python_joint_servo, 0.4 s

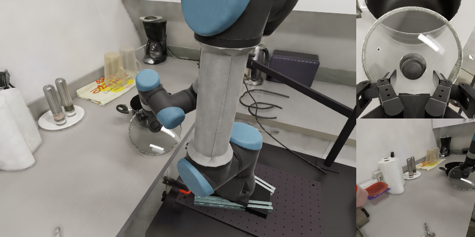R joints -207 -92 150 -170 -106 28, 110 367 131, 41 20 -89, 51 -86 4, 62. Camera -521 -38 675, 74 35 -58, 43 -91 0
arm.servo_j([-3.611, -1.605, 2.615, -2.971, -1.845, 0.497])
arm.gripper.move(0.062)

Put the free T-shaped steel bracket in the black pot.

arm.servo_j([-3.655, -1.771, 2.517, -2.620, -1.765, 0.479])
